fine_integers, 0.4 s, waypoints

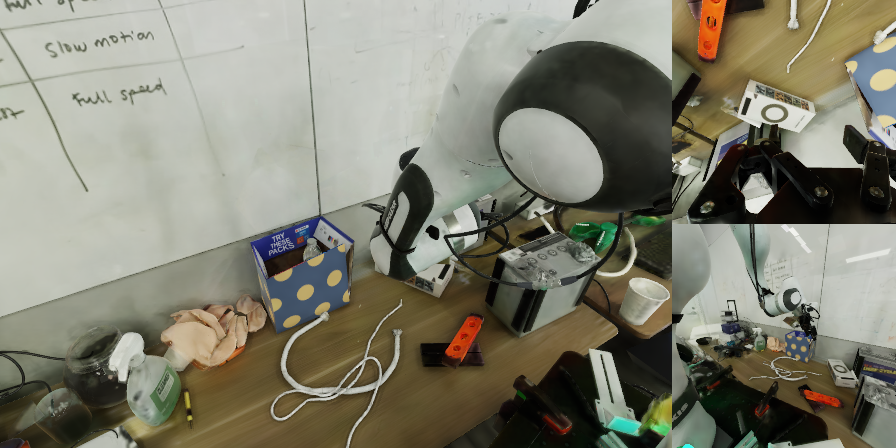R 572 -146 313, 31 -32 -89, 74 67 2, 72. Camera 117 398 902, 64 -48 -59, -62 -78 -4
57240,-14649,31276,11022,24653,-2339,7186

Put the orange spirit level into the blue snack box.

40944,-14157,21938,17088,23179,-2532,7221
